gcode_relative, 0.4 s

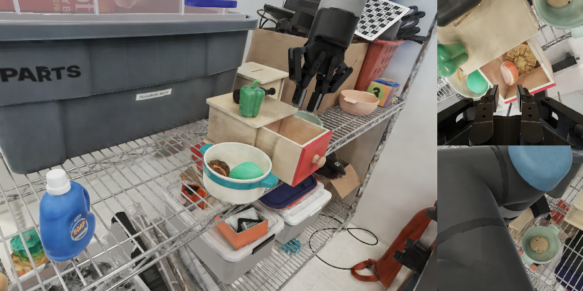R 624 -103 159, -9 34 -94, -48 -84 -25, 26. Camera 360 371 346, 62 -60 -51, -65 -75 9

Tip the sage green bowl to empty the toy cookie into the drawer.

G91 G1 X5.8 Y-9.1 Z-2.0 A0.4 B1.1 C-1.4 S25.9
